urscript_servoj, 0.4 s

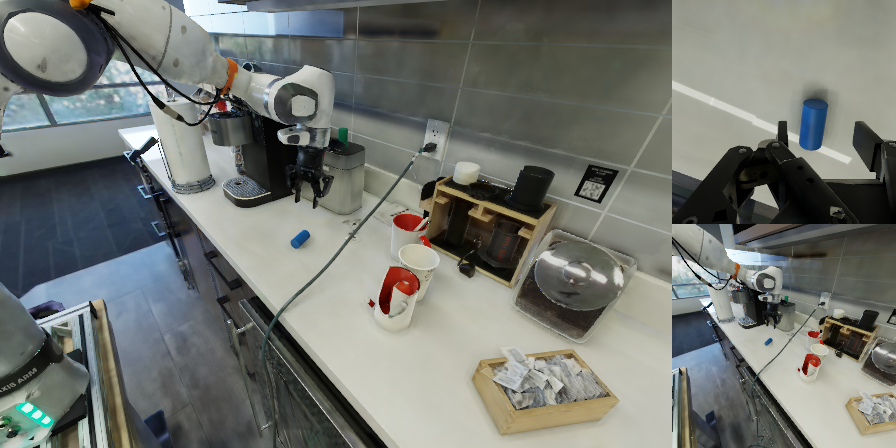R joints 13 28 -10 -89 6 109 154, 648 64 117, -15 2 -99, 45 -89 -8, 55. Camera 246 -573 521, 53 65 -54, 78 -62 1
servoj([0.2342, 0.4923, -0.1783, -1.5450, 0.1085, 1.8980, 2.6857])
rq_move(94)

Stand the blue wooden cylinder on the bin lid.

servoj([0.3446, 0.5654, -0.2963, -1.5143, 0.0744, 1.8152, 2.7641])
rq_move(93)
